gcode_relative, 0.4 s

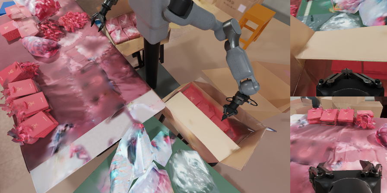R 301 -337 492, 80 20 -56, 24 -97 0, 89. L -86 746 280, 52 24 -82, 20 -97 -15, 0. Camera 502 707 1284, -22 -37 -90, -83 55 -2

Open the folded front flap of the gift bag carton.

T2 G91 G1 X2.5 Y4.9 Z-13.4 A0.7 B-1.3 C0.6 S0.0
